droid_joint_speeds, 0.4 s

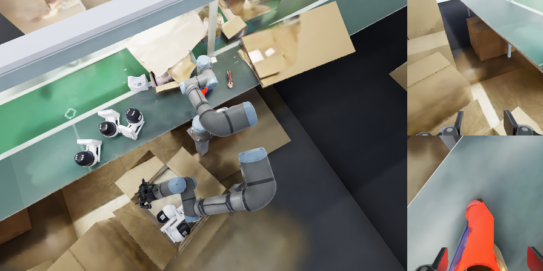R joints -196 -68 -140 -61 90 223, -207 -514 122, 1 0 -100, 51 -86 1, 88. L joints -116 -101 -115 2 93 6, 558 -129 305, 77 -32 -56, -46 -88 -12, 49. Camera 242 56 1419, -16 -21 -96, -78 62 0

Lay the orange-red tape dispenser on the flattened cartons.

[-0.08, -0.17, -0.05, 0.21, -0.01, 0.13, 0.00, 0.00, 0.00, 0.00, 0.00, 0.00, 0.00, 0.45]
